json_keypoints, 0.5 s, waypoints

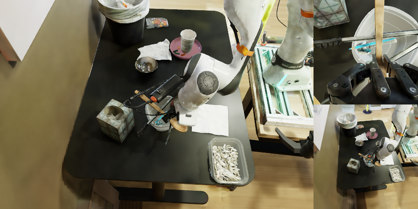R 504 310 123, 32 -23 -92, -61 -79 -1, 20. Camera 493 859 964, 6 -58 -81, -99 -12 1
{"arm": {"points": [465.5, 337.4, 233.7, 516.0, 325.6, 123.7, 491.9, 294.0, 123.2]}}

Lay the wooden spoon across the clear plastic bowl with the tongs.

{"arm": {"points": [463.5, 336.2, 235.2, 508.2, 316.2, 125.1, 495.9, 300.2, 124.9]}}
